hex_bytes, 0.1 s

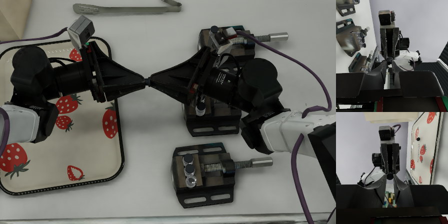R -9 683 337, -91 2 41, 1 100 -3, 17. L -46 683 334, 96 1 28, 0 -100 2, 10. Camera 857, 1 93 37, 100 -2 0

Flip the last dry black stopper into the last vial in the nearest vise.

800800800800800800FFF800800800800800800B6D
